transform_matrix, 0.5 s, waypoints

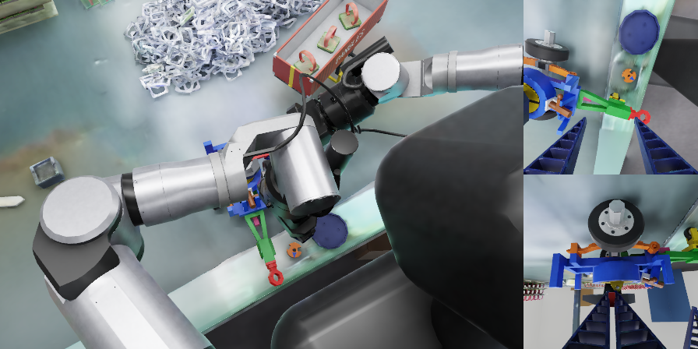R 385 -25 132, 11 77 -63, -99 16 3, 8. L 241 24 162, 0 0 -100, -99 -17 0, 63. Camera 92 151 918, 31 -17 -94, -48 -88 0
right matrix: -0.124 -0.986 0.110 0.385 -0.622 0.163 0.766 -0.025 -0.773 0.027 -0.634 0.132; gripper: 0.008
left matrix: 0.168 -0.986 -0.001 0.241 -0.986 -0.168 -0.004 0.024 0.004 0.001 -1.000 0.162; gripper: 0.063

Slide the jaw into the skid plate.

right gripper: 0.000
left matrix: 0.058 -0.998 -0.007 0.207 -0.998 -0.058 -0.004 0.012 0.004 0.007 -1.000 0.108
